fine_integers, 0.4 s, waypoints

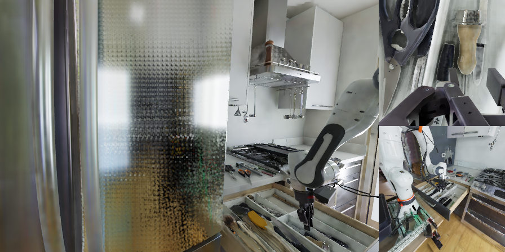R 368 -29 -78, -20 -7 -98, -28 96 -2, 35. Camera -46 730 429, 93 -35 -9, -35 -94 3
36765,-2872,-7824,4082,-29069,693,3534

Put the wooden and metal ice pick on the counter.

33139,-3675,-9887,3850,-28992,458,3464
